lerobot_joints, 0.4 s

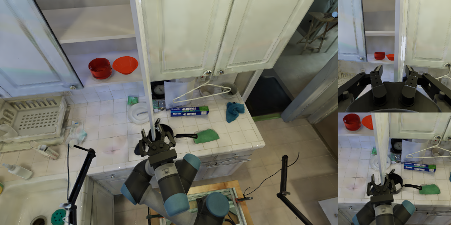R joints -128 -2 -124 -53 -132 0, 256 277 622, 98 18 0, 18 -98 0, 55. Camera -95 265 1245, 56 -9 -82, -16 -99 0
{"j1.pos": -128.3, "j2.pos": -2.5, "j3.pos": -124.1, "j4.pos": -53.4, "j5.pos": -131.5, "j6.pos": -0.1, "grip.pos": 65}

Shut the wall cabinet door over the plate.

{"j1.pos": -132.2, "j2.pos": -0.3, "j3.pos": -122.2, "j4.pos": -57.7, "j5.pos": -125.4, "j6.pos": -0.1, "grip.pos": 65}
